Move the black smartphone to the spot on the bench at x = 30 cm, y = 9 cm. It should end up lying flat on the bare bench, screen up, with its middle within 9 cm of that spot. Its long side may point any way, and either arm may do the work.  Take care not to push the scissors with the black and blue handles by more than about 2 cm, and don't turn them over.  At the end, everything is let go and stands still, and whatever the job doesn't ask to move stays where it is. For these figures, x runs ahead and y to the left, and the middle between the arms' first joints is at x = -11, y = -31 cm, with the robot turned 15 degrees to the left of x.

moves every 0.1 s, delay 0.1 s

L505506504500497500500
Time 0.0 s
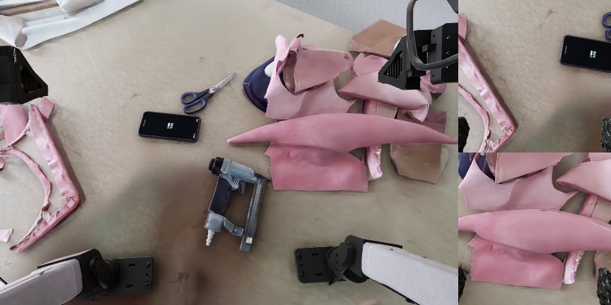C567 R581566311497589546600500508094 L428566300499590543600499505094

L511513508500494499500
L521526517500485498500
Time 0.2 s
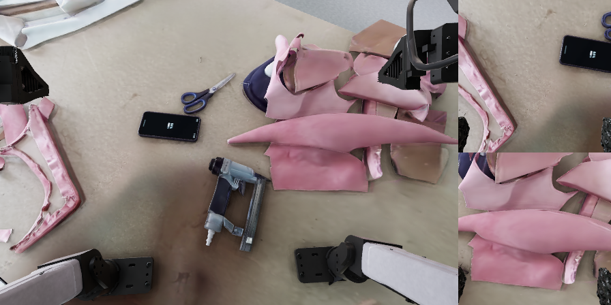C567 R581566311497589546600500508094 L429568301499591541600498505094

L527533524501475497500
L529537529502464497500
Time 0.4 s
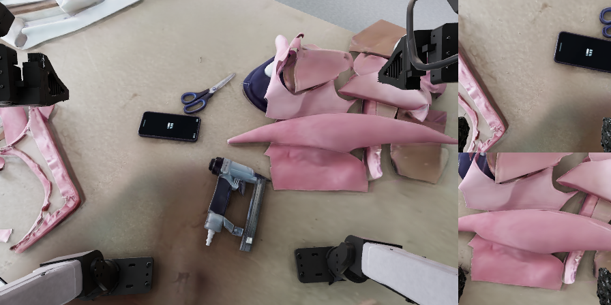C567 R581566311497589546600500508094 L435575303499593538599497510094

L527538533503455496500
L523540535503449496500
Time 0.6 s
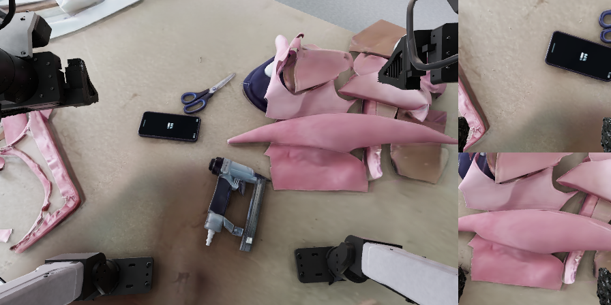C567 R581566311497589546600500508094 L442581306494593536597496525094

L520542534503446496500
L519541530504446497500
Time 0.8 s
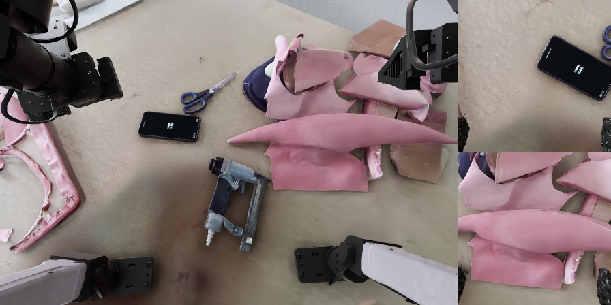C567 R581566311497589546600500508094 L447589312488594532589495546094

L519541527504446497500
L519543525504447497500
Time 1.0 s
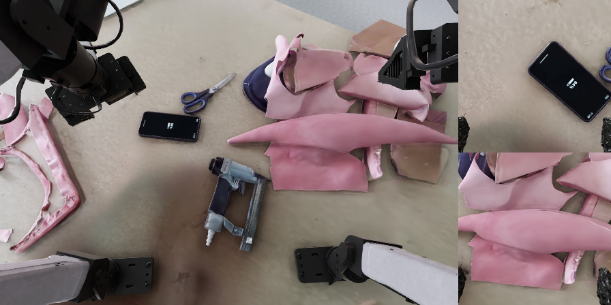C567 R581566311497589546600500508094 L452596316483595527575495566094

L520545525504447497500
L521545527505449497500
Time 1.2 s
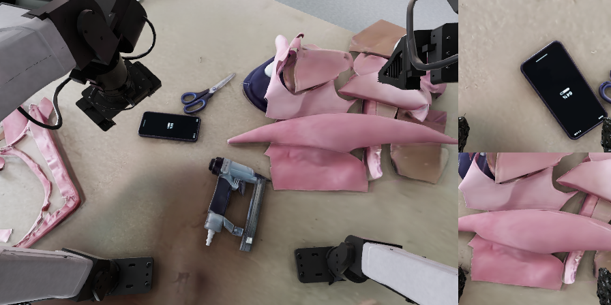C567 R581566311497589546600500508094 L456606318478596519557497582094

L523546528506451497500
L518540523506460498500
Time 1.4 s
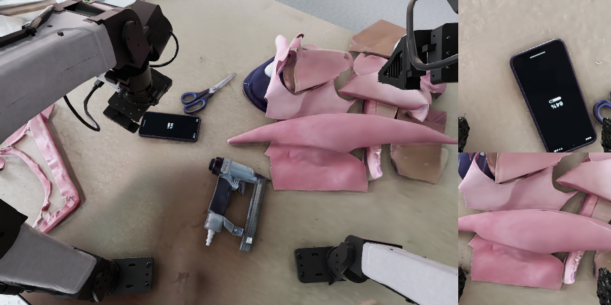C567 R581566311497589546600500508094 L460615323476596515537495593094

L513534517505469499500
L507522511504480501500
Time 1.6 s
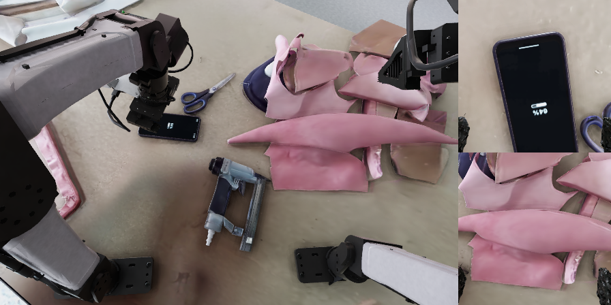C567 R581566311497589546600500508094 L463622326475596511521494598094

L505513509504487501500
L503505506503493502500
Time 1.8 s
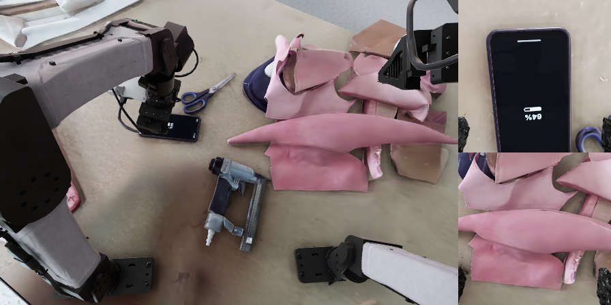C567 R581566311497589546600500508094 L464625327475596511514492599094

L501501504502496502500
L499500502501498503500
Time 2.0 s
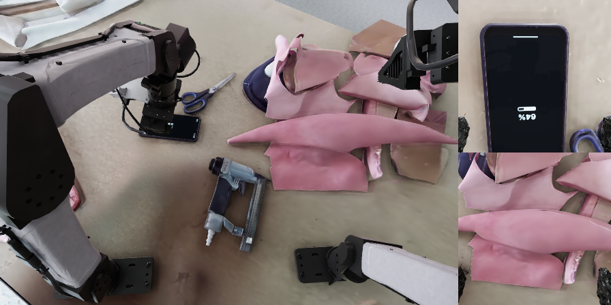C567 R581566311497589546600500508094 L464626328475596512512490599094

L499500501500498503500
L498500500499499503500
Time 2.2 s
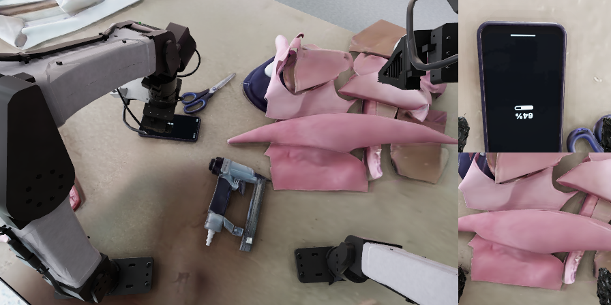C567 R581566311497589546600500508094 L465626328475596513511490599094

L498500499499499504500
L498500498499499504500
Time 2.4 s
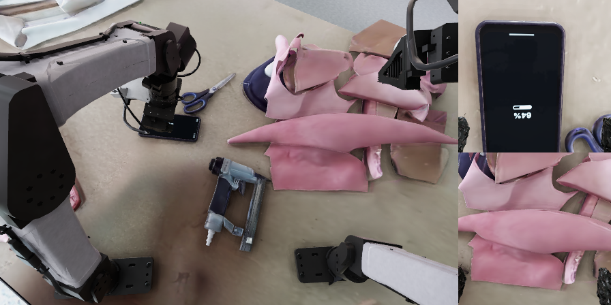C567 R581566311497589546600500508094 L465626329475596513511489599094

L497500497498499503500
L496499496498500502500
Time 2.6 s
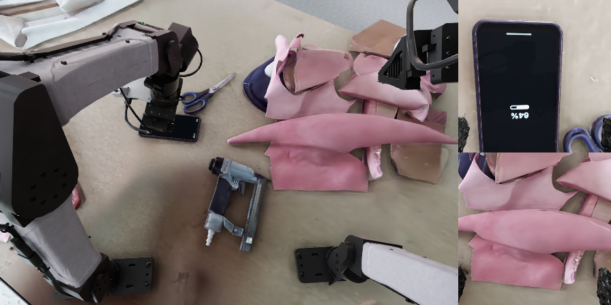C567 R581566311497589546600500508094 L465626329474596514511489599094

L496499496
L496500495
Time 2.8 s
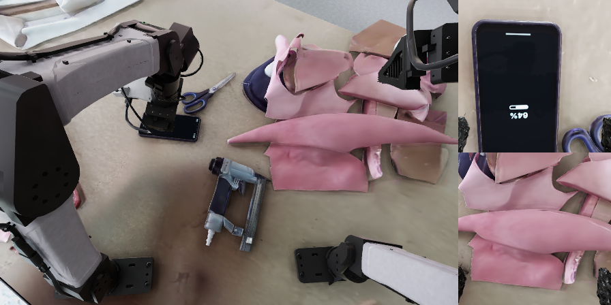C567 R581566311497589546600500508094 L465626329473595513511489599094

L497500496
L498500498
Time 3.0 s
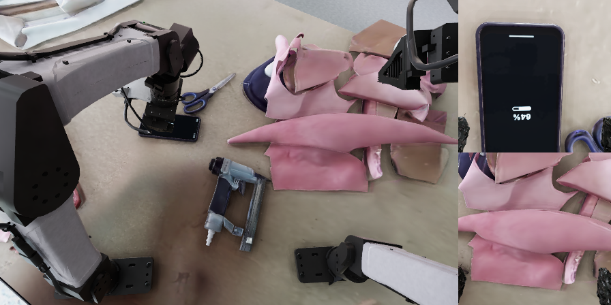C567 R581566311497589546600500508094 L465626328473595512511490599094

L498500499
hold
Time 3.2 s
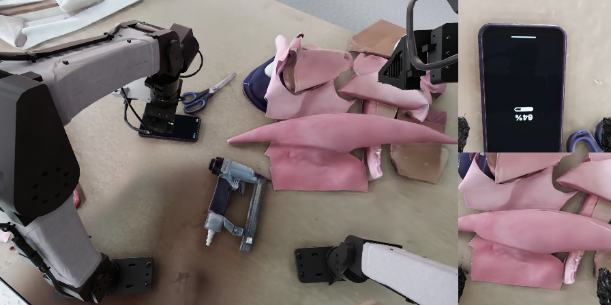C567 R581566311497589546600500508094 L464626328472595512511491599094

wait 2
L499506499498500500500
L498511498497500501500
L498515497496500501500
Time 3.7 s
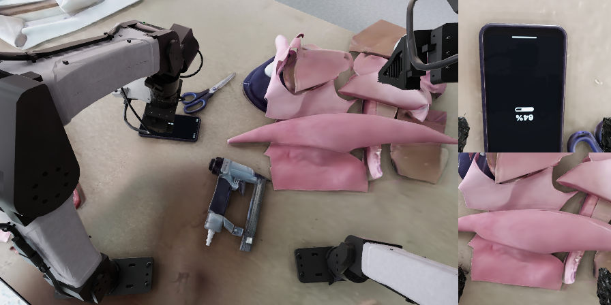C567 R581566311497589546600500508094 L464626328472595511511491599094

L498514498497500501500
L498513498497500501500
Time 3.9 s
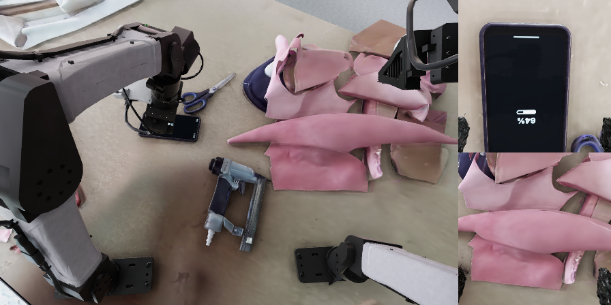C567 R581566311497589546600500508094 L464628327472595510511493599094

L498512499
L497514498497499500500
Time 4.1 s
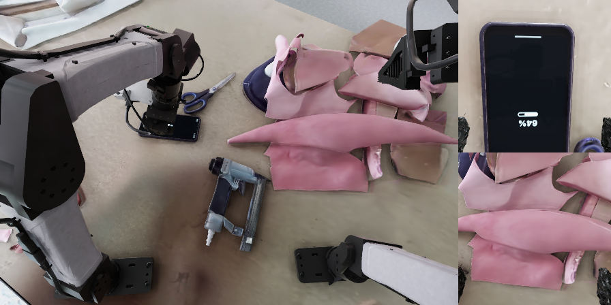C567 R581566311497589546600500508094 L464629327471595509511494599094

L497515498497499500500
L497515499
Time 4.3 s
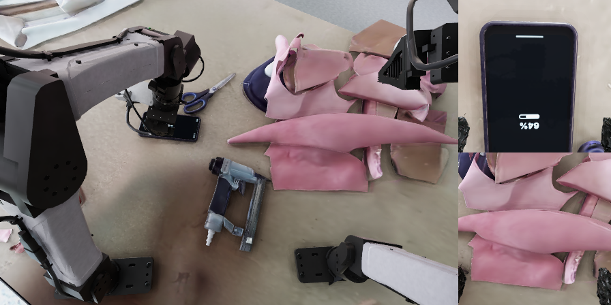C567 R581566311497589546600500508094 L464630327471595508511495599094

L498514499497499500500
L498512500
